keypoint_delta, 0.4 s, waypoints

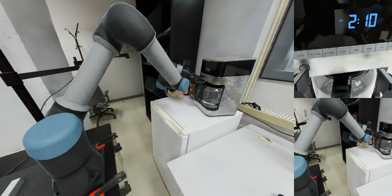R 365 177 642, 92 37 -14, -15 0 -99, 85. Camera 416, -3 42 91, 100 7 0

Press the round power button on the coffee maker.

R504501500499500495500499504
